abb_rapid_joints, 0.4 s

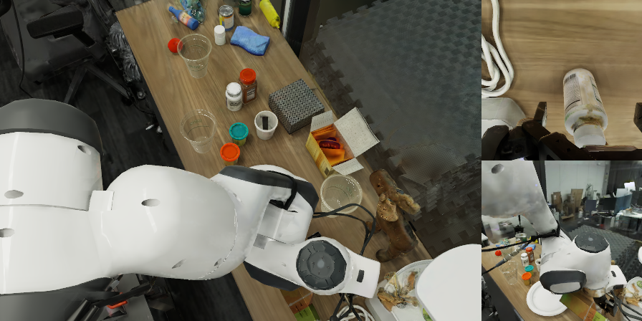R joints -25 39 5 -116 24 171 -47, 611 -228 68, 30 2 -95, -1 100 1, 81. Camera 364 -270 948, 18 38 -91, 90 -43 0
MoveAbsJ [-24.8,39.3,4.9,-116.0,24.2,171.2,-46.8], vmax, fine, tool0;
g_MoveTo 80.7;

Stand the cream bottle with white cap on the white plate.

MoveAbsJ [-25.4,42.6,5.9,-113.7,24.6,173.9,-47.3], vmax, fine, tool0;
g_MoveTo 61.1;
